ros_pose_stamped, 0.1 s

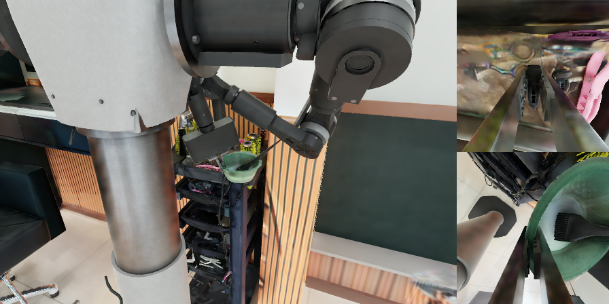R 248 -95 104, 27 -18 -95, 61 -72 32, 4. L 466 -6 22, 1 -9 -100, -100 -1 -1, 15. Camera -393 -384 462, 85 35 -40, 38 -92 -1
right_pose: {position: {x: 0.2476, y: -0.0953, z: 0.1042}, orientation: {x: 0.923, y: 0.346, z: 0.096, w: 0.135}}
right_gripper: {position: 0.0037}
left_pose: {position: {x: 0.4659, y: -0.0063, z: 0.0217}, orientation: {x: 0.710, y: -0.703, z: 0.035, w: 0.027}}
left_gripper: {position: 0.0146}

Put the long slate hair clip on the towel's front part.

right_pose: {position: {x: 0.2477, y: -0.0952, z: 0.1042}, orientation: {x: 0.924, y: 0.346, z: 0.096, w: 0.135}}
right_gripper: {position: 0.0000}
left_pose: {position: {x: 0.4635, y: -0.0075, z: 0.0148}, orientation: {x: 0.711, y: -0.702, z: 0.034, w: 0.031}}
left_gripper: {position: 0.0000}
